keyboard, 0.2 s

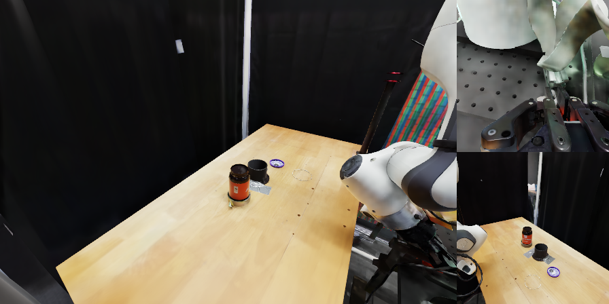R 538 466 256, 72 61 -34, -43 0 -91, 11. Camera 478, -1 50 87, 100 1 0

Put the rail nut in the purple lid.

> a4 r8 w3 x11
